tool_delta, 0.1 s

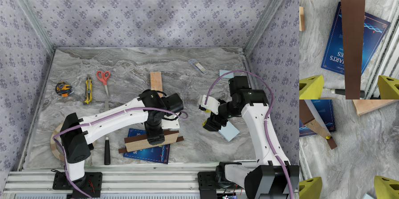R 228 780 357, -47 87 15, 31 1 95, 60. L 17 801 304, 3 100 2, 20 1 -98, 60. Camera 971, 0 87 49, 100 0 0

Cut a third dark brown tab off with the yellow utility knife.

R500500500500500500501 L493502495499496500501
